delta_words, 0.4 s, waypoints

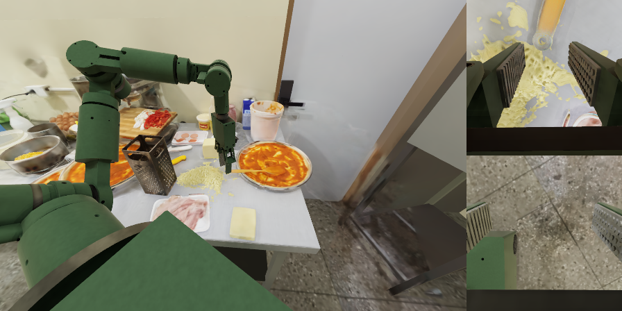R 540 589 -46, 18 95 24, 83 -1 -56, 85. L -35 425 473, 0 100 3, 50 2 -87, 41. Base. Head 35 38. Camera 504, 0 62 79, 100 1 0

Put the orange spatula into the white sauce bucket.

R right 0 L right 18 up 9 away 13 tipaway 3 cw 21 tipright 14 open 2 B500500500 E500500
